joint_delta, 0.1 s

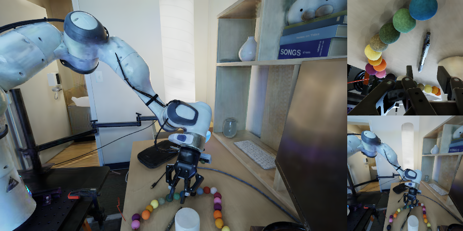R joints 62 57 -46 -107 15 114 131, 478 66 41, -37 -54 -76, 83 -55 -2, 39. Camera 452 -386 456, 5 96 -28, 100 -6 -3

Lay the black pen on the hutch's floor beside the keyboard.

R490512514475512559492501
